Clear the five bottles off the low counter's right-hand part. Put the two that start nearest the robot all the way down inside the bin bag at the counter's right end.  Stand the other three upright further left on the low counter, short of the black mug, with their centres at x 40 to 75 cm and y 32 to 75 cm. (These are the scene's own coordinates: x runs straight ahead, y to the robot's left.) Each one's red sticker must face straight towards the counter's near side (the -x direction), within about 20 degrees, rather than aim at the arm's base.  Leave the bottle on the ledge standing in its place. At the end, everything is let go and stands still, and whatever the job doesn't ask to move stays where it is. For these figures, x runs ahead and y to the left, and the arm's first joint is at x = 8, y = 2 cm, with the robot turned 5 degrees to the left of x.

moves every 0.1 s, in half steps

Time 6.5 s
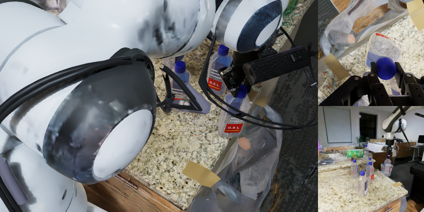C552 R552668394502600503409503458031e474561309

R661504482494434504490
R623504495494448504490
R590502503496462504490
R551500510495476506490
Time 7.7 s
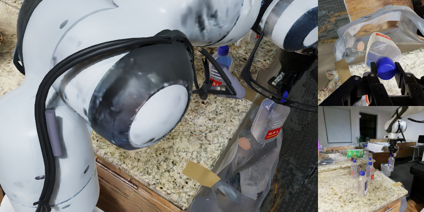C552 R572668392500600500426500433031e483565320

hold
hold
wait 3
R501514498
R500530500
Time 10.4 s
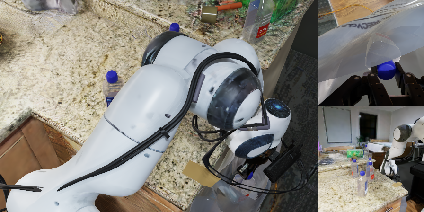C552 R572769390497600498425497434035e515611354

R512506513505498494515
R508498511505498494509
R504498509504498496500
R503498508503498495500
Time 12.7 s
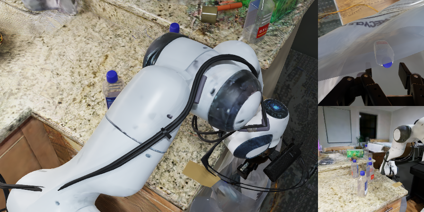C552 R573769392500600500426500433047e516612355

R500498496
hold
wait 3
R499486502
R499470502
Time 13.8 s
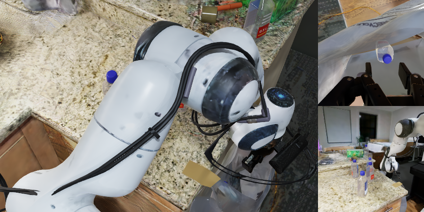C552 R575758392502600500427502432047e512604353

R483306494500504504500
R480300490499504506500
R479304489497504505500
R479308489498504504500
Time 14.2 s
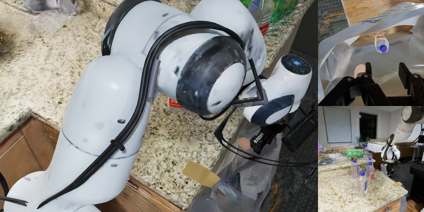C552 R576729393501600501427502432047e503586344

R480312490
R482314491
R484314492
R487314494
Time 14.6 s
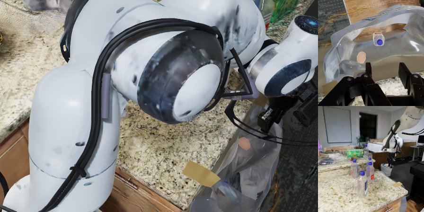C552 R575701392501600501426501432047e493573332

R481314497
R479314503
R445334512499502502515
R415354522499502502515
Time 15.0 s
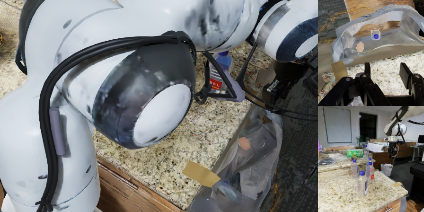C552 R569671392501600501426501433054e482565319

R372400532499502502513
R344438538
R323474536
R316492533
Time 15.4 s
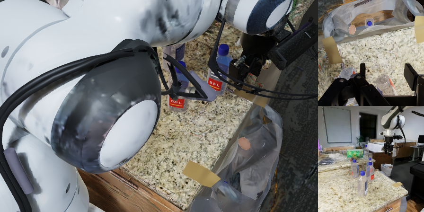C552 R547661398500600501426501432062e473561309

R318500529
R320498528
R324498530
R327496532
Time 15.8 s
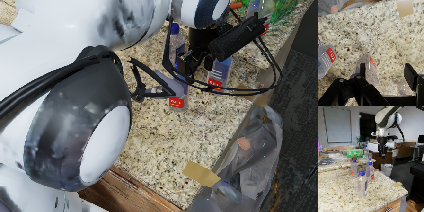C552 R523662402499600500426499432062e467560303

R328496535
R326496538
R325496542
R323498545504504502500
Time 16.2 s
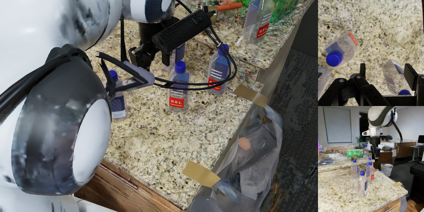C552 R496662407502600499427500432062e462560298

R334498545503504504500
R346498544504506504500
R380498538504506504500
R411496534504506506500
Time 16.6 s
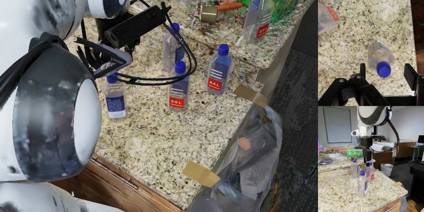C552 R471663411503600499427501432062e459560297

R449496530504504506500
R472494529504504506500
R484494528504504506500
R487494527502504505500
R487494527502504505500
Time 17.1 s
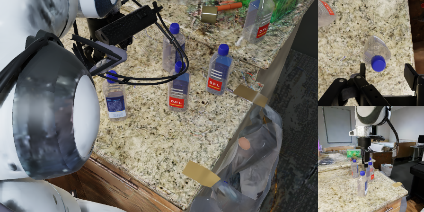C552 R468663411503600499426501432062e459560298

R487494527502504505500
R488496523502502505500
R491500518
R496502512
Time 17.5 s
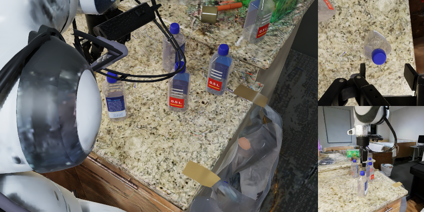C552 R466662414500600500426500433062e459560299

R502502505
hold
hold
hold
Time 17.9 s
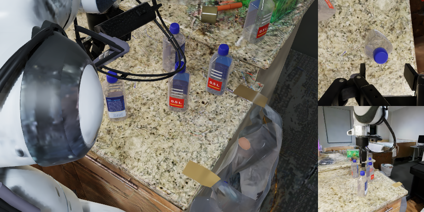C552 R466662415500600500425500433062e459560300

hold
hold
hold
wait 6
R500502496
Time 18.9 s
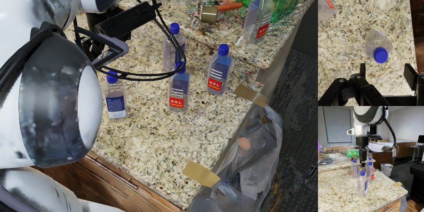C552 R466662415500600500425500433062e459560300

R500502496
R500504496
R500518496
R499532497
R500562500
R498588504
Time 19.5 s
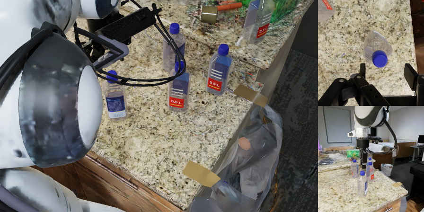C552 R466666413500600500425500433062e459560301

R498592508
R498584508
R499556511
R501530512
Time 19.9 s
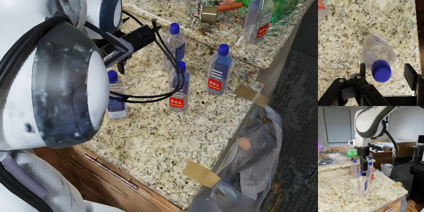C552 R466677413499600500426499433062e460560305

R501512512
R501504512
R501504512501500498460
R500506509501500498460
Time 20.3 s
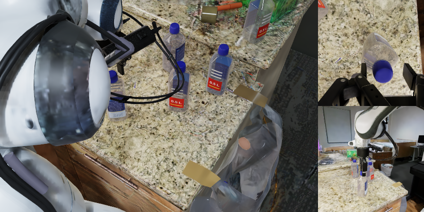C552 R466677414499600500426500433055e460561306

R501506507501500498460
R502506505498500499460
R503504504498502499460
R503502504498502499469
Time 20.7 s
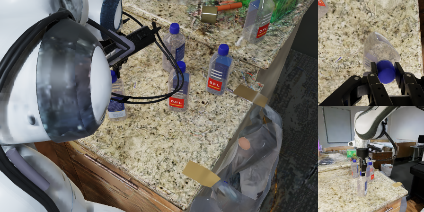C552 R466678414499600501426500433031e460561306

R504486502498502499469
R503470499498502499469
R521446490
R540428478
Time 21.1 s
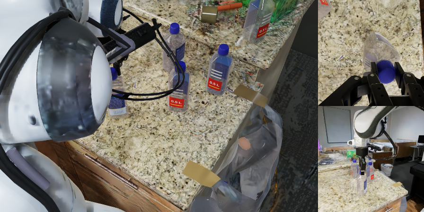C552 R467676415500600501425500433031e460561306

R585436455
R623450434
R651468417
R664484405
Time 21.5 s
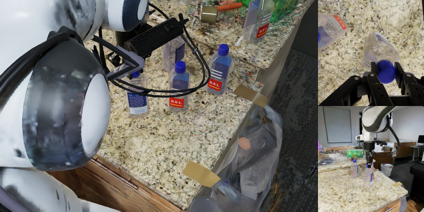C552 R485670410501600501424501435031e461560301

R664492401
R658492400
R654492403499494502490
R650492405501494503490
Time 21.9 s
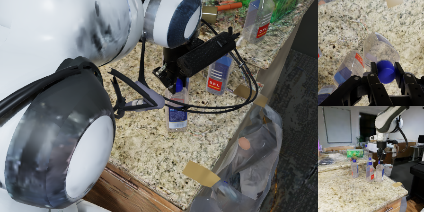C552 R513670398501600500424501435031e463560298

R651492408501494503490
R651492412501494503490
R653492418501494503490
R658494425501494503490
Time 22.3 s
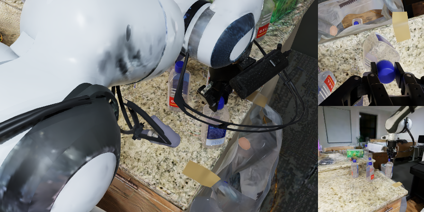C552 R537669384501600500424501435031e466560297

R651496435
R645498443
R612500460
R581500476
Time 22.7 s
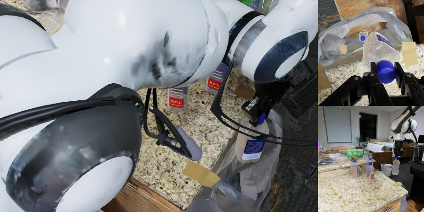C552 R558669374502600500424501435031e471561301

R542498492
R516496504500496504490
R501494507502496505490
R496492504502496505490
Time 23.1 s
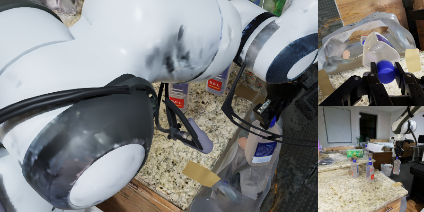C552 R563670373502600499424501435031e474561304

R492492503502496505490
R490492502502496505490
R490492502502498505490
R490494502
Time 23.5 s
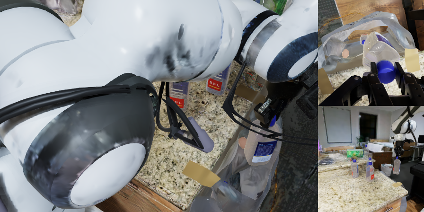C552 R563669374501600499425500434031e474561304

R492496503
R495496502
R495498502
R496498500
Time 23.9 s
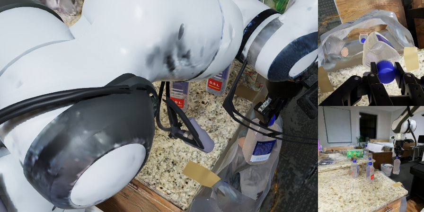C552 R562669374500600499425500434031e474561304

hold
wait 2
R498516499
R498532499
R498576499
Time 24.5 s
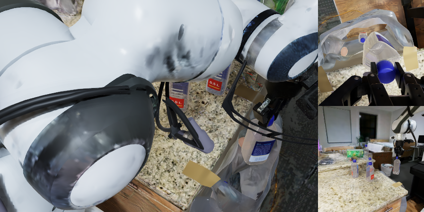C552 R561670374499600499425499434031e475561305

R502618501
R508662502
R511692501
R511706501
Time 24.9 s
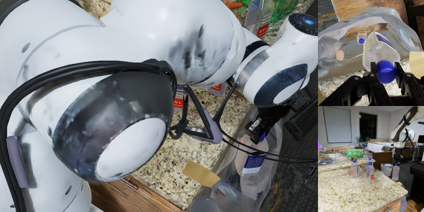C552 R560690373498600500425499434031e480563312

R513710502
R513708502
R513706504
R513702502
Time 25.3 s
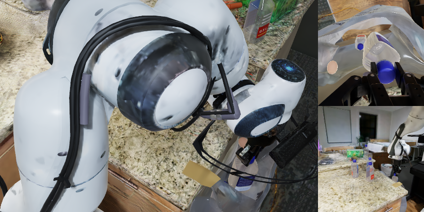C552 R560718373498600500425499434031e490571329

R515698501
R518682500
R521670504
R519660507
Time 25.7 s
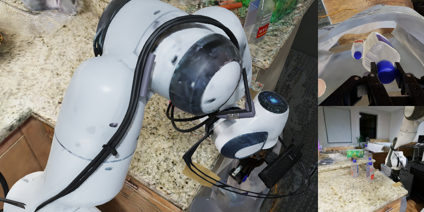C552 R560740372499600498425498434031e501582341

R518654509
R515640510
R513626509
R513602509
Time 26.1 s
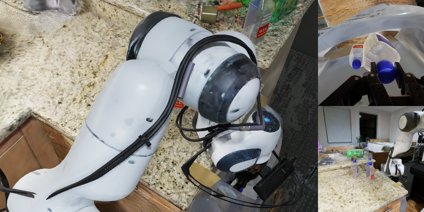C552 R560759372499600498425497434031e511596348

R511582510506500496490
R508556511506500496515
R506538510505500498515
R504524509505500498515
